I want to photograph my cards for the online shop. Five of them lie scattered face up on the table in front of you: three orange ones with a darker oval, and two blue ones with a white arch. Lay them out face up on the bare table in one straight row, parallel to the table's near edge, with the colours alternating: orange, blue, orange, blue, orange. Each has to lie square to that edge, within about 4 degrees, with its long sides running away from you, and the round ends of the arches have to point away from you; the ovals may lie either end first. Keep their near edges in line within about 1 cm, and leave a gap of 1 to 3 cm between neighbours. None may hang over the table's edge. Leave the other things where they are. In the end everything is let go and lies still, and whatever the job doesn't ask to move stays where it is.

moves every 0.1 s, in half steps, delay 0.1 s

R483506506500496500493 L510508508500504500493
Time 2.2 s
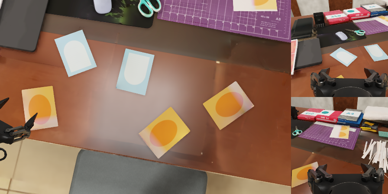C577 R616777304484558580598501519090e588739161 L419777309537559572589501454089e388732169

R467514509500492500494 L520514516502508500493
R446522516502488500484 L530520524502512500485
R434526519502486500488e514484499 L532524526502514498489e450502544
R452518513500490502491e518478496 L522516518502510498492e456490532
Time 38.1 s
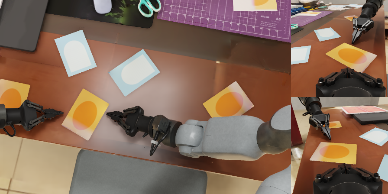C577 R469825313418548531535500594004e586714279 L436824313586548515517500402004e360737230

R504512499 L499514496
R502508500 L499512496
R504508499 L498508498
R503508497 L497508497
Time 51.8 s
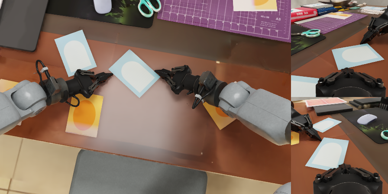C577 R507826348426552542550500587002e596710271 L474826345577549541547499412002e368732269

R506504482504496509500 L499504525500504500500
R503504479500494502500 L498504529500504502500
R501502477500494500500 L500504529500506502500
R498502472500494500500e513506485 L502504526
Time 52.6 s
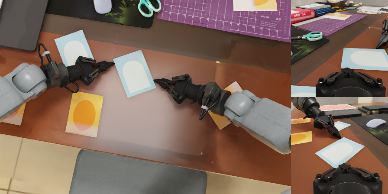C577 R506826340421548538543500590002e598714268 L476826355580548535540499408003e373734274

R489502476500494500500 L511504520500504502500
R489502478498494500500 L512504518500506502500
R487502478498494498500e506508490 L514504515500506500500
R485502479500492498500e506510489 L515504513500506500500
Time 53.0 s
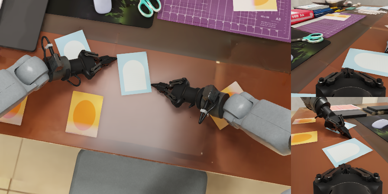C577 R504826337420548535540500592002e599714267 L477826358581548533538500408003e376735277

R485502479498494500500 L517504511
R488502484498496500500 L516504509500506502500
R489502488 L513504505
R489502488500496500500 L511504504
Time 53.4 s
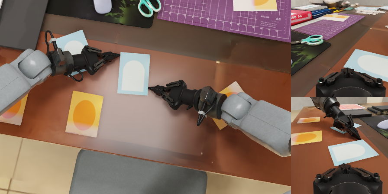C577 R502826334419548532536500593002e599715266 L480826361582549531535500406003e379736280

R492502492 L508504498
R494502493 L505504495
R501498496 L501498496
R505492495 L497494495
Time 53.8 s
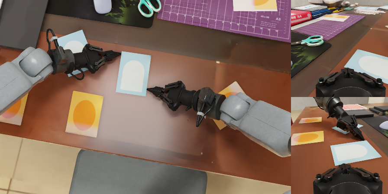C577 R501826333418548531535500594002e599715266 L481826362582549531535500406003e380736280

R507480496 L497482497
R511468502e522486481 L498468498
R507474505e517492484 L506472501
R504484507 L508482500
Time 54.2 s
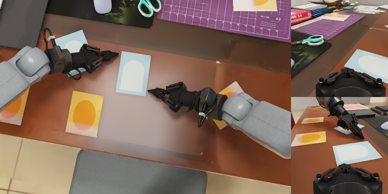C577 R502823331418549530535500594002e601713265 L478824361581550530535500406004e378735280

R501494504 L510490500
R501494504 L508490500
R500494502 L506492501
R500496502 L506492501
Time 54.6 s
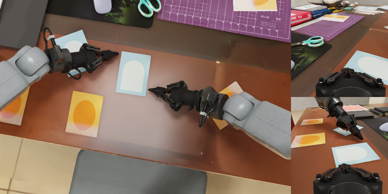C577 R502822332418549530535500594002e602713264 L479823361581550530535500406004e377734280

L506494501
L504496501
L502496502
L502498502
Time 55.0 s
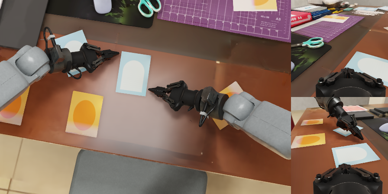C577 R502822332418548530535500594002e602713264 L479822361582549530534500406004e377734280

hold
hold
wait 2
R508498500500506498506
R516496500497512497506
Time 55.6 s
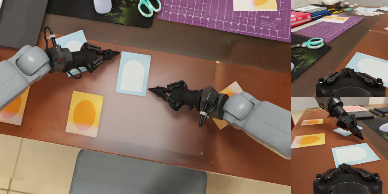C577 R503822332418549531536500593003e603712263 L480822361582549530534500406004e377734280

R526492496497520495509
R532492497497526495507
R539490491494530493513
R548490494494534493510
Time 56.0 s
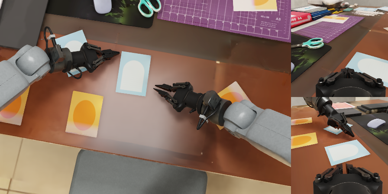C577 R509821334428554545553500585015e608709258 L479822361582549530534500406004e377734280

R548488494492536493516
R549492491492536493511
R545488492492536493516
R546490494490536494511
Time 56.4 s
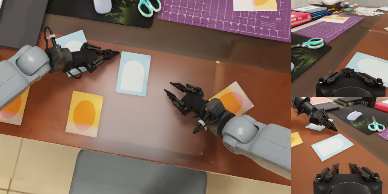C577 R520819333446560559573499568032e612706251 L479822361582549530534500406004e377734280

R542488497491536496516
R544488496493536495511
R544490494491536496515
R541494493489536498510
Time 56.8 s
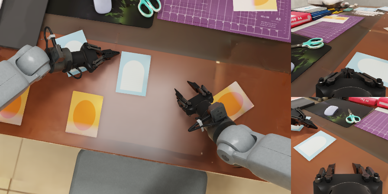C577 R530817334463565566587499549048e615705247 L479822361582549530534500406004e377734280

R542492495491536498516
R542494495489536498511
R540496495489534498516
R542494497489534498511
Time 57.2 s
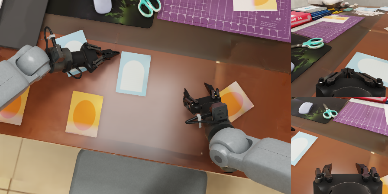C577 R540816334483571569597500524066e615705246 L479822361582549530534500406004e377734280

R540496495490536500507 L494496501497500505511
R536494498490536500500 L488492503496500509511
R536496498490534502500 L480488504493500516527
R535496500490534502500 L476492501493500522522
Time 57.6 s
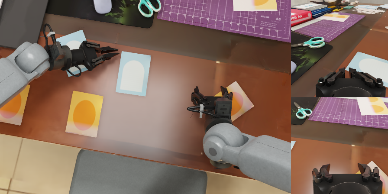C577 R551816333502576565600500497074e615706247 L478821362579554529535499406016e377733281

R541498499490536502500 L474490504492500526540
R540498504490536502500 L470492505490498529531
R544500503490536502500 L466494505490498529534
R542500503491536504500 L466500503490500529520
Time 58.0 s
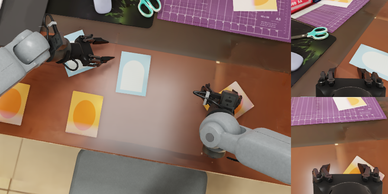C577 R561815332519581555595500468074e613707249 L471820364565572525537499407064e375726284

R544500503491536504500 L466506503488500531511
R546500504493536504500 L467508507488500531500
R546500504493536506500 L475510506490500527500
R546502502491536506500 L471516506491498525500
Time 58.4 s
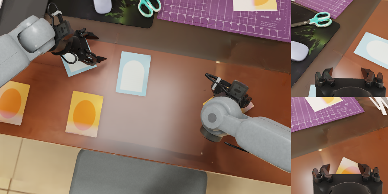C577 R570815332528585545585500447074e612707251 L465821365550584519537499407075e377723288

R546502502493534506500 L476516501494498518500
R538502504495530505500 L484512502495500513500
R529502502495524505500 L487510499496500509500e510480518
R523504501497518505500 L494510501e508480517
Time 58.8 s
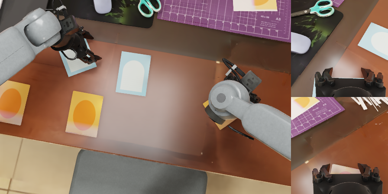C577 R579816332533589532569500428074e612707252 L462823365540590515538499407075e380721292

R518504500498516502500e496492511 L492514500
R516504498497514503500e496490511 L495514497
R513502503498510500500 L497510497
R511500504498508500500 L497510497
